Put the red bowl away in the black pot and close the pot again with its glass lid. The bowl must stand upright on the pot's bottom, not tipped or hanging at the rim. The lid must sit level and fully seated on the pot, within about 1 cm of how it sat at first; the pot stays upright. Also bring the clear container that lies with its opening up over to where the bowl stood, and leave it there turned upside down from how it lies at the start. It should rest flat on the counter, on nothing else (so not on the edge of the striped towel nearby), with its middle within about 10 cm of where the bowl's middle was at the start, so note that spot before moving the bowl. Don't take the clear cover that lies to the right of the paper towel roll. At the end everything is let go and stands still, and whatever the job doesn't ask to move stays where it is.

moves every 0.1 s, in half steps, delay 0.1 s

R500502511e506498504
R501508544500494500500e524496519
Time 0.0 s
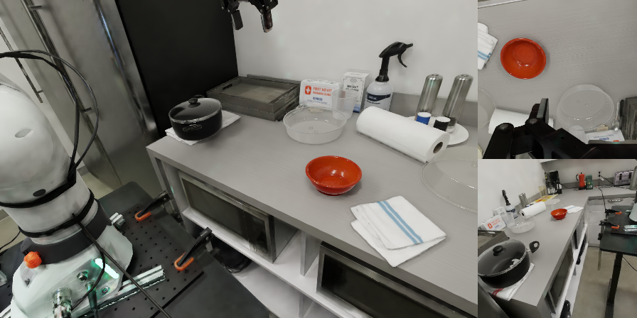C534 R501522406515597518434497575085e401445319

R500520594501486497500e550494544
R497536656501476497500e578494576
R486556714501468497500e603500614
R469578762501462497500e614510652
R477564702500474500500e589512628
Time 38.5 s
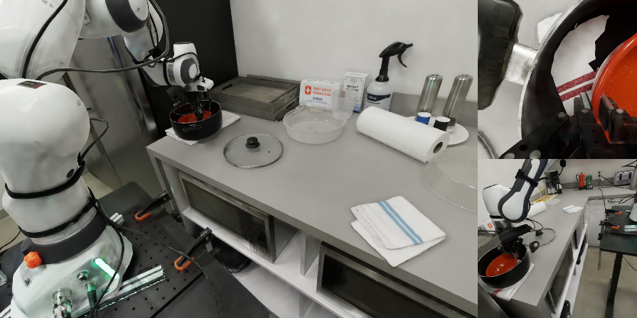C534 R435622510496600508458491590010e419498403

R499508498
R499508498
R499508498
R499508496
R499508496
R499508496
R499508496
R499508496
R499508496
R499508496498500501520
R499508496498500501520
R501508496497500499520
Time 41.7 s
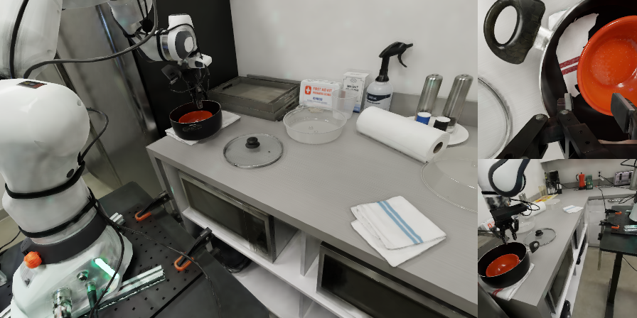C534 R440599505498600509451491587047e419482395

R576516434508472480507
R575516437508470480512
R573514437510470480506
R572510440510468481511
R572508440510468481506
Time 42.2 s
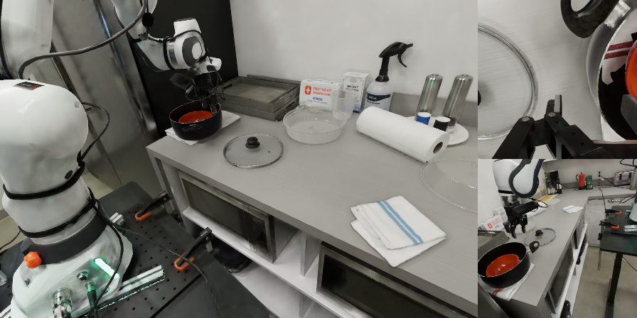C534 R454603493506599514436493577060e422476390

R570508441510468481512
R571508443510470481506
R569508443508470482511
R570510445508472482505
R568512448507474485509
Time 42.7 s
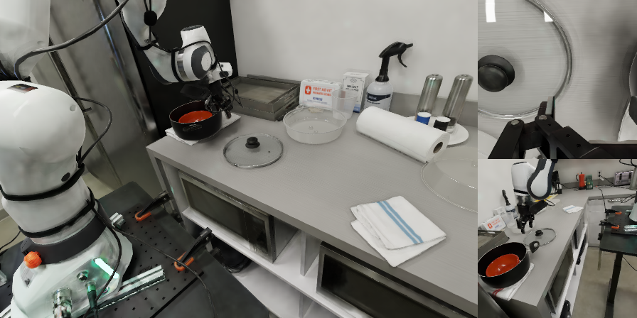C534 R467606482512597520423497564076e427473385

R568514448508478487505
R567518450507480489506
R566520453507484491500
R558522460506488494500
R549522470504490494500
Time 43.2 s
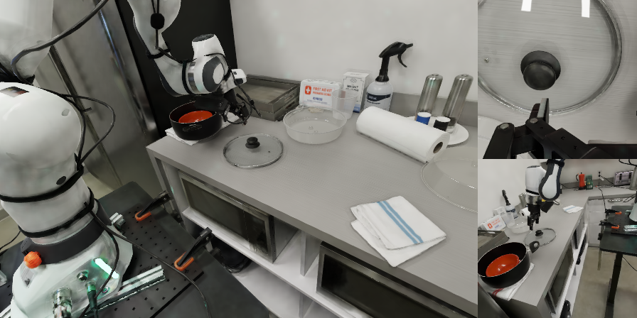C534 R481611470516596523418500557084e433472382

R539522479505492496500
R524516496505492496500
R520516503506494498500
R519516506504494499500
R521518505504496499500
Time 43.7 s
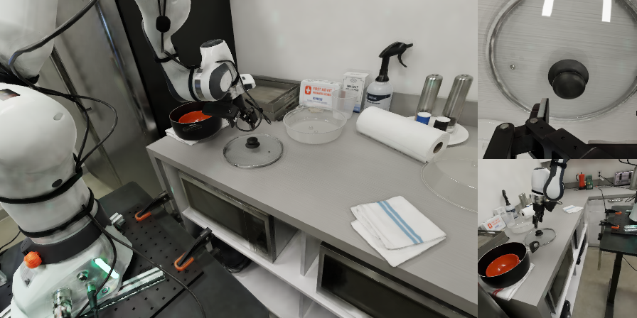C534 R486613464516596524417500555084e437472381

R524518506505496496500
R522518507505496496500
R520518508505496496500
R520516508504496499500
R520516508504496499500
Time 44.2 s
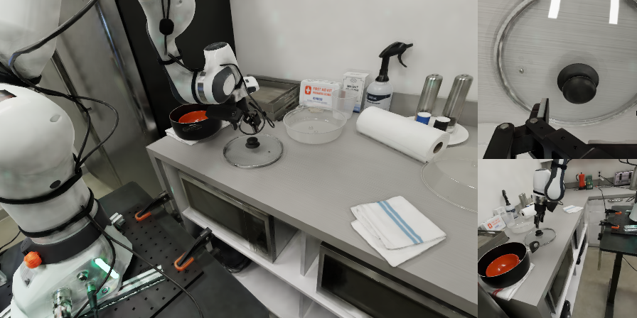C534 R488615462516596524417500555084e439473380

R517512511506496498500
R514510514505496496500
R509508518505496496500
R505508519503494497500
R505508519503496497500
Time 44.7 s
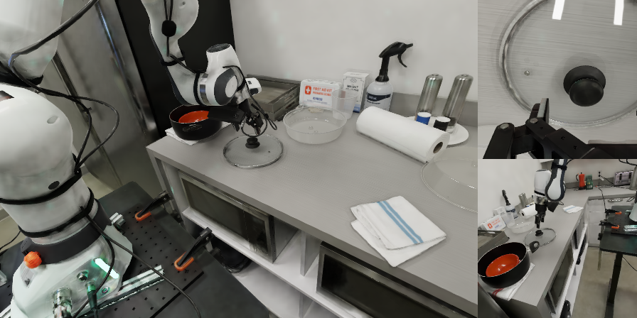C534 R490616461516596524417500555084e440474380

R507508519503496497500
R507506519
R508506516
R507504512
R505502509
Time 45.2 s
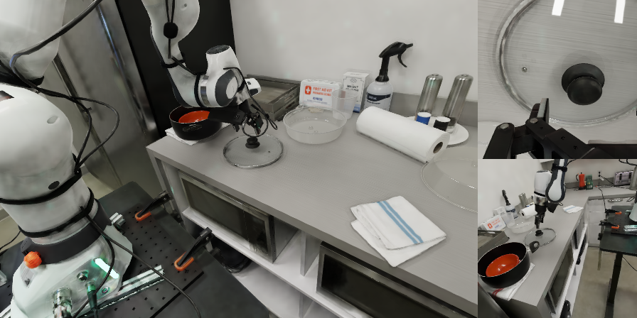C534 R490616463517595525415501553084e441475381

R504500505
hold
hold
hold
hold
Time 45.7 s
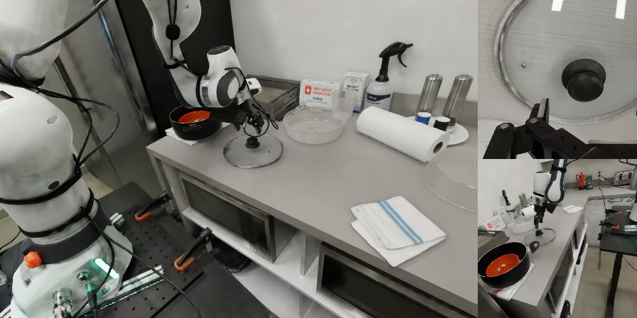C534 R491617463517595526416501554084e441476381

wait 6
R501520504500500500492
R505536507500500500492
R509548512500500500494
R509540514
R513538519502500499492
